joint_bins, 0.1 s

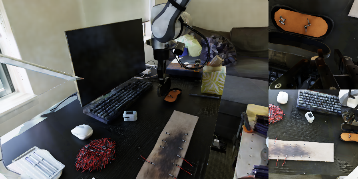R joints -22 18 4 -128 -5 145 -29, 511 -172 125, -4 -3 -100, -28 96 -2, 26. Camera 158 611 497, 50 -75 -44, -84 -54 -5

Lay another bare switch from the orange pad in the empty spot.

126 126 125 127 130 127 120 74
